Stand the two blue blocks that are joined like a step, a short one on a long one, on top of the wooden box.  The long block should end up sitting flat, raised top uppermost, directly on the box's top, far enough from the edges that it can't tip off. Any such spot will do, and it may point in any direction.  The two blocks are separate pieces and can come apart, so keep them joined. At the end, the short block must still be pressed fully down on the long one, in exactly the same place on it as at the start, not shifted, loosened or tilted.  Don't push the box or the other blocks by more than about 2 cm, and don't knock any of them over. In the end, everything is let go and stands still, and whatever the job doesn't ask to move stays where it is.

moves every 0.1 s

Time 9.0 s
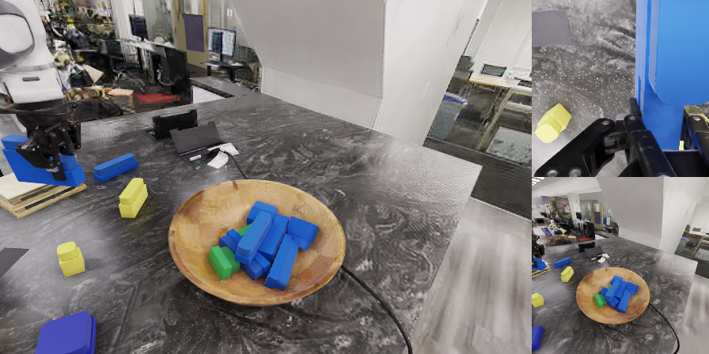C532 R398584371500600502504498600032e408488253

R474503532498481500490
R472503534498480500490
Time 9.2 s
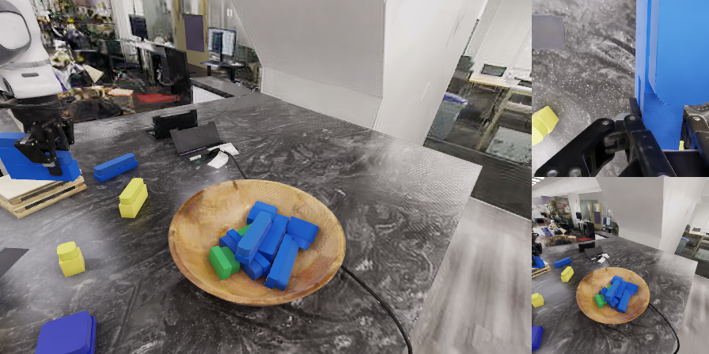C532 R395584374500600502497498600032e409490256

R470503535498478500490
R475503531497481501490
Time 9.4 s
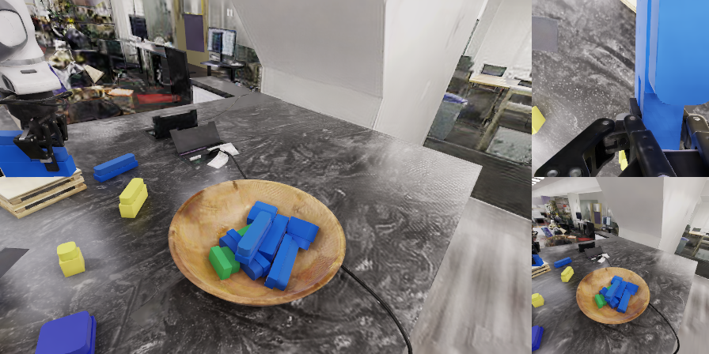C532 R389583378501600502485498599032e409492261

R472505534497480501490
R471506536497479501490
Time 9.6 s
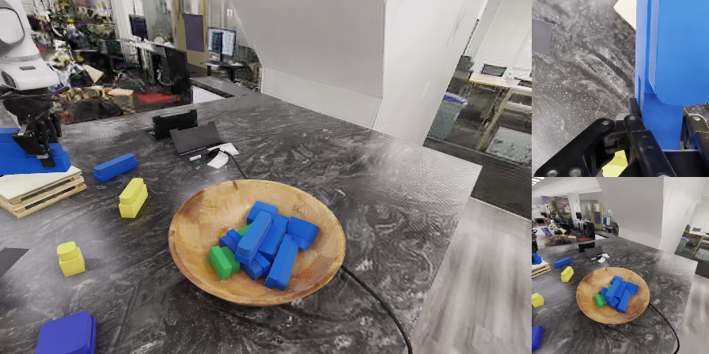C532 R385583382500600502476498597032e409495264

R475507533498481500490
R474510533498481500490
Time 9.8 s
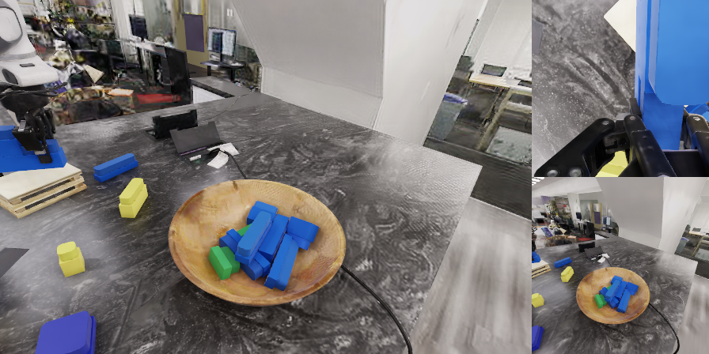C532 R380583385500600502467498594032e408497269

R477512531498482500490
R479513529498483500490
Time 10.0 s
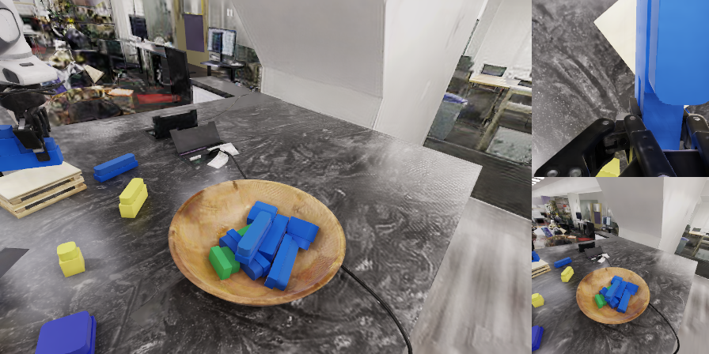C532 R376584389500600502459498591032e408500272

R485512524498486501490
R490515520498488501490
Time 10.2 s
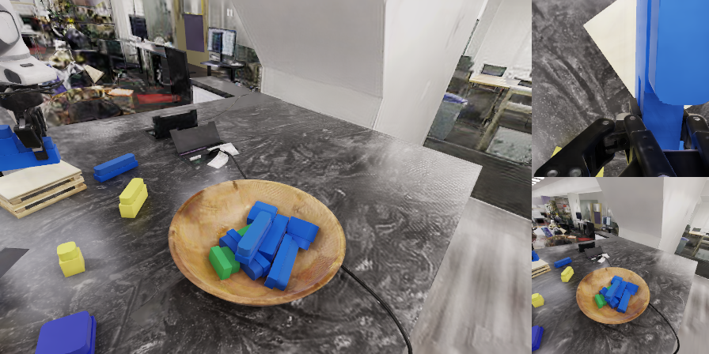C532 R373585391500600502453498588032e407503275

R494516517497489500490
R497516514498490500490
